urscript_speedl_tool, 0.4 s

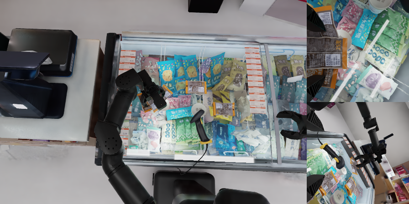R 550 886 124, -97 19 12, 19 45 87, 86. L 3 1056 271, 15 98 -14, -85 6 -53, 86. Camera 1078, 0 97 24, 100 0 0

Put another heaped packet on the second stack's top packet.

speedl(in_tool([0.000, 0.000, 0.000, 0.00, 0.00, 0.00]), a=5) # right
rq_move(23) # right
speedl(in_tool([0.001, 0.000, 0.000, 0.00, 0.00, 0.00]), a=5) # left
rq_move(101) # left
